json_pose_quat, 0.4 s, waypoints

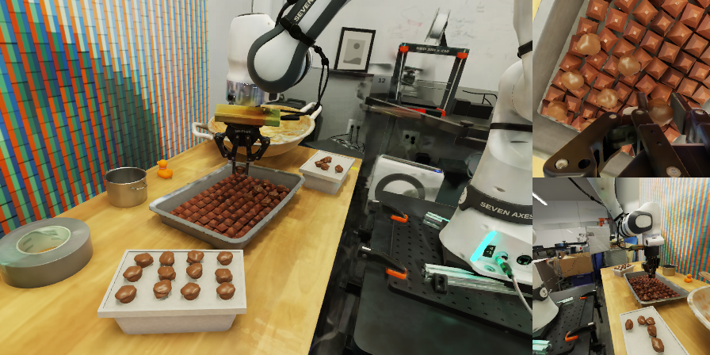R 548 65 96, 1 0 -100, 88 47 0, 24. Camera 213 680 414, 35 -83 -43, -90 -43 9
{"arm": {"position": [0.548, 0.065, 0.096], "rotation": [0.004, 0.516, 0.857, 0.001], "gripper": 0.024}}

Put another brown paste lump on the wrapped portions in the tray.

{"arm": {"position": [0.566, 0.074, 0.059], "rotation": [0.005, 0.517, 0.856, 0.005]}}
